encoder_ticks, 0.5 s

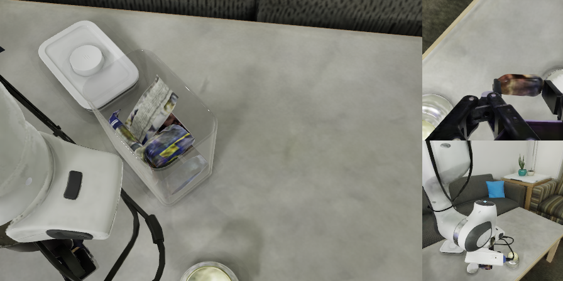R joints -18 68 6 -104 -26 170 -28, 521 -77 91, -4 1 -100, -59 81 3, 53. Camera 681 -205 579, 2 45 -89, 100 -5 -1
1842,2823,2112,864,1756,3986,1730,53

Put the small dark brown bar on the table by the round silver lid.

1862,2944,2095,991,1749,4012,1725,13
